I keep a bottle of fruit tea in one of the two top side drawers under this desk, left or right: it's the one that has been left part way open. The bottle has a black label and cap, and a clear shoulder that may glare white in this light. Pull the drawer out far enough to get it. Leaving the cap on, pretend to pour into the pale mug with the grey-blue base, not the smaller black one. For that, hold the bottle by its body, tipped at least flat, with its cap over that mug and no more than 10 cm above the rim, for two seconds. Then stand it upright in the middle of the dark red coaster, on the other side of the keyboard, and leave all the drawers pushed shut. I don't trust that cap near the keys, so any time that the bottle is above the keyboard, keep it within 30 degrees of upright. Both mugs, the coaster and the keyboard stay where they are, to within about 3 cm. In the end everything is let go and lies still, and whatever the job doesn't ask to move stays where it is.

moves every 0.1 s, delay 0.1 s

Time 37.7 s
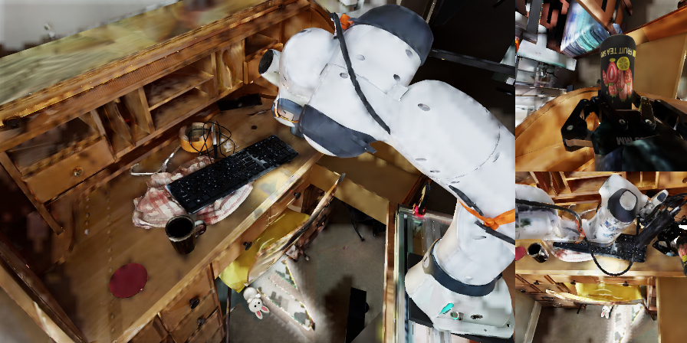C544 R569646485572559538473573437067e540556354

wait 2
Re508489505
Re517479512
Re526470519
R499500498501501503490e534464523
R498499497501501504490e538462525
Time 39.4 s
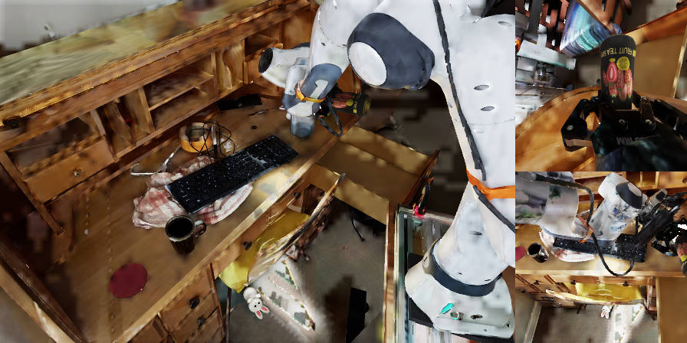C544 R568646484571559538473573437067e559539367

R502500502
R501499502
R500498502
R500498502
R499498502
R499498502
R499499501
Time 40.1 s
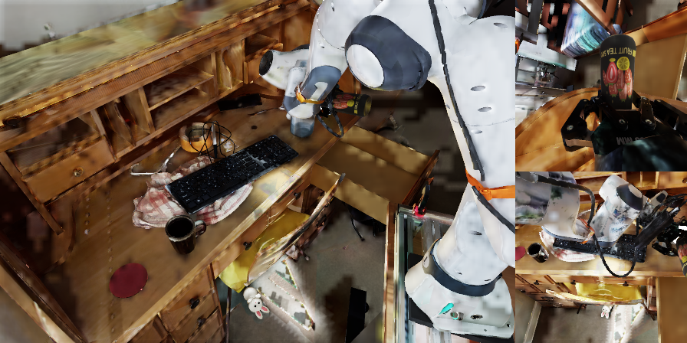C544 R569646484572558538474573437067e559540367

hold
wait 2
R502499497503501503490
R503499494506502506490
R504499487512503511490
R504499480516503515490
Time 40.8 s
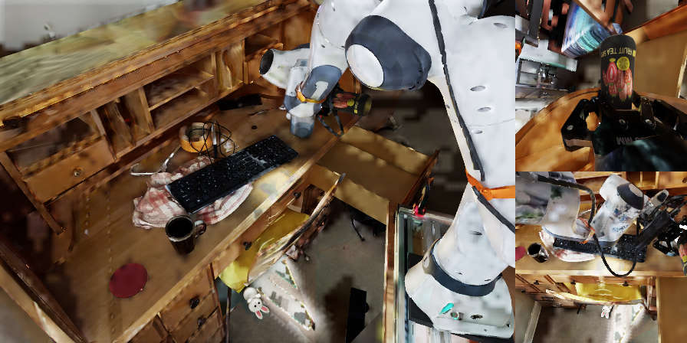C544 R570645485571558539471575441067e559539367

R505499473518503518490
R506500467518504520490
R505501465517504522490
R504502464517504523490
R502502464517504523490
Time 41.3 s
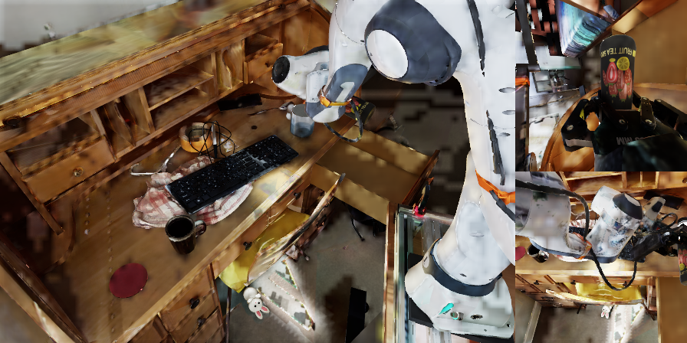C544 R572643481563558551455582464067e564533360

R500502463517504523490
R497502463517504523490
R494503463517504523490
R491503463517504523490
R489503463516504523490
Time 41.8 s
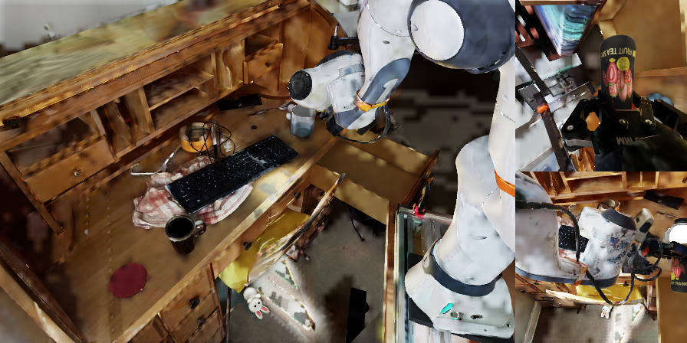C544 R573641472553555564435575489067e574525353

R487502464516505523490
R487500464516505522490
R485499464517505521490
R483500464517505521490
R482500463517505521490
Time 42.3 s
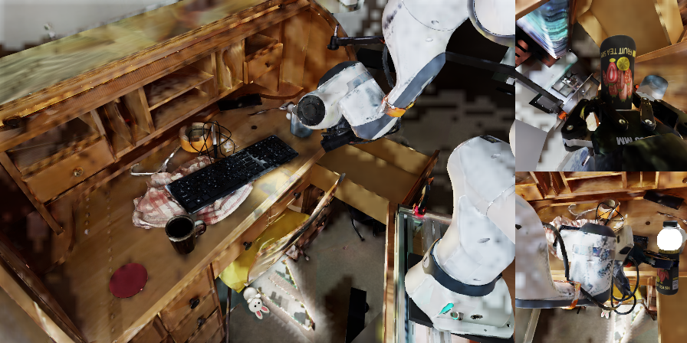C544 R568640462543549576418557510067e586519350

R481500463517505521490
R478499461517504520490
R475498460518504520490
R472497458517502518490
R470496458516501516490
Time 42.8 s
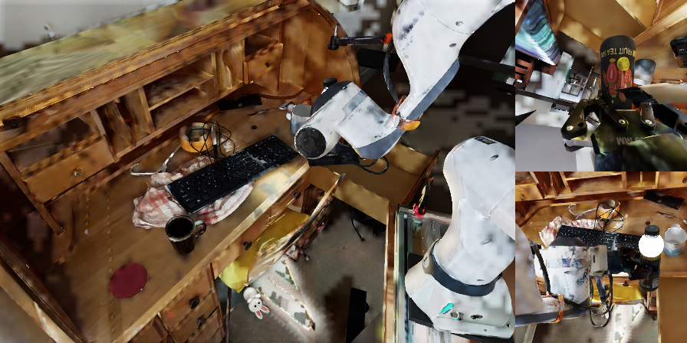C544 R560639450536540584408529525067e593518351

R474497461513500513490
R475498461510500510490
R476499461508499508490
R474499460507499506490
R481500468505499503490
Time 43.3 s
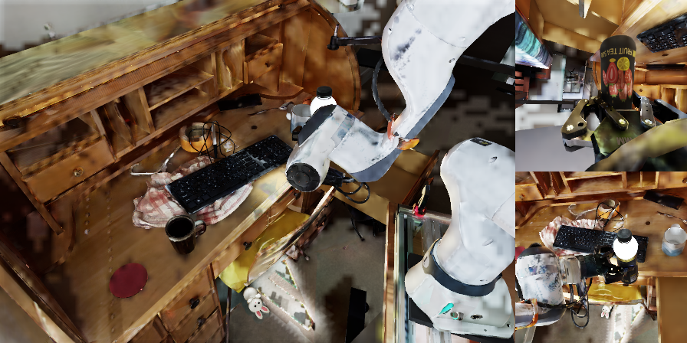C544 R547637437527532591404508526067e591518347

R481501468503498501490
R479501468502497500490
R475500465502496500490
R480499471502497500490
R478499470502497499490
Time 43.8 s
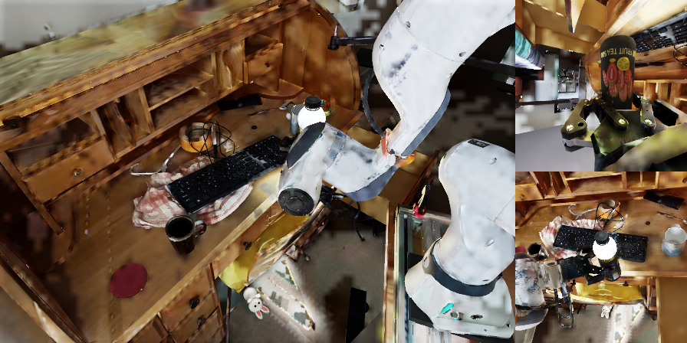C544 R537637425520530593402503520067e587518343

R477499469502497499490
R473499466501496499490
R478499471501497499490
R478500471502496499490
R477501469502496499490
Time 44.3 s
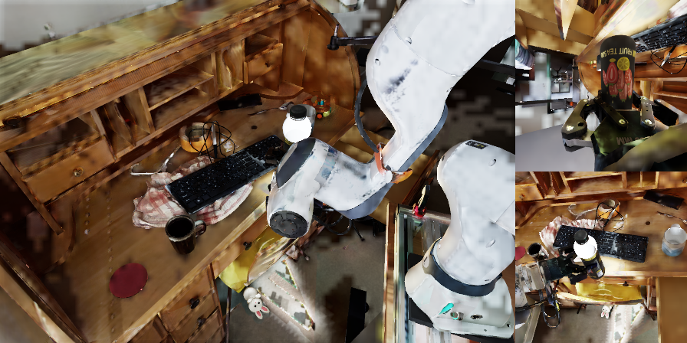C544 R526637415512529595401501512067e584518338

R474501465502495499490
R480501471502497499490
R479502470502496499490
R477502469502496499490
R474503465501495499490
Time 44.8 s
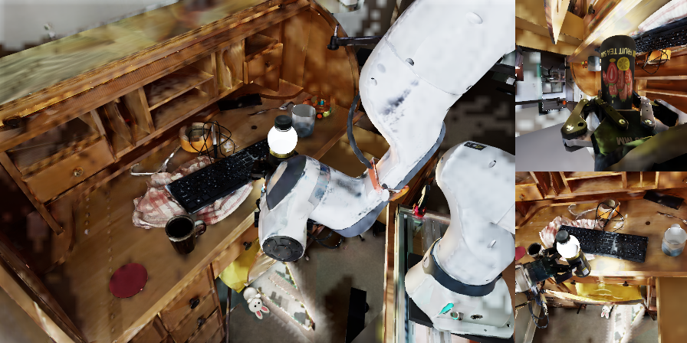C544 R516636404504528596400500504067e581520332

R479503471501496499490
R479504470501496498490
R478506469501495498490
R474507465501494498490
R480507470500495498490
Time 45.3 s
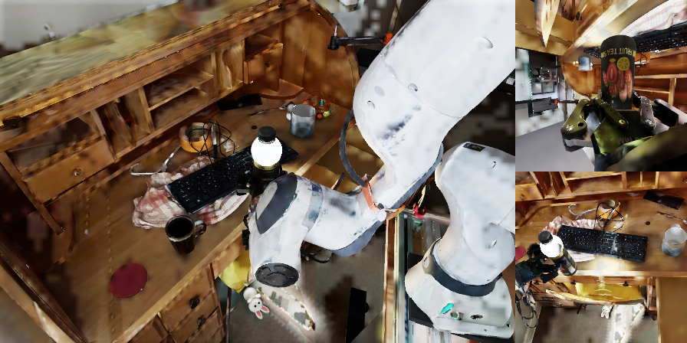C544 R505636393495526596400499495067e578521327

R479508469500495498490
R477509468500495498490
R474510464499493498490
R479511470499495498490
R479512468499494497490
